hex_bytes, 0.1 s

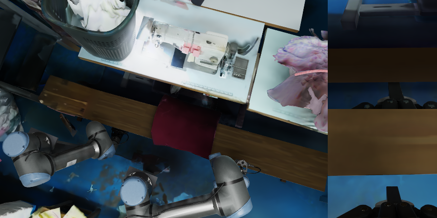R 472 1742 -49, 14 97 22, 95 -7 -30, 0. L -319 2005 296, 22 57 79, 96 0 -27, 0. Camera 2155, 0 98 20, 100 0 0

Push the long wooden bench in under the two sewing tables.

81D7FF80C800800800FFB8097F9810800800800FFF
